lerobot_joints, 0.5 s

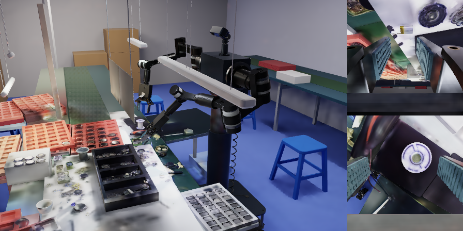R joints -5 6 -106 92 73 -17, 420 -420 142, 17 14 -98, 61 -79 0, 82. L joints 13 70 -91 143 -63 -67, 544 48 144, 67 -20 -72, 28 96 0, 34. Camera 942 1677 896, -32 -88 -34, -94 34 0
{"right_j1.pos": -5.4, "right_j2.pos": 5.7, "right_j3.pos": -105.9, "right_j4.pos": 91.5, "right_j5.pos": 72.6, "right_j6.pos": -16.9, "right_grip.pos": 98, "left_j1.pos": 13.2, "left_j2.pos": 70.0, "left_j3.pos": -91.1, "left_j4.pos": 142.6, "left_j5.pos": -63.4, "left_j6.pos": -66.6, "left_grip.pos": 41}

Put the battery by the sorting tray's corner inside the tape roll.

{"right_j1.pos": -5.4, "right_j2.pos": 5.7, "right_j3.pos": -105.9, "right_j4.pos": 91.5, "right_j5.pos": 72.6, "right_j6.pos": -16.9, "right_grip.pos": 100, "left_j1.pos": 15.0, "left_j2.pos": 72.2, "left_j3.pos": -84.9, "left_j4.pos": 144.1, "left_j5.pos": -59.7, "left_j6.pos": -64.8, "left_grip.pos": 44}
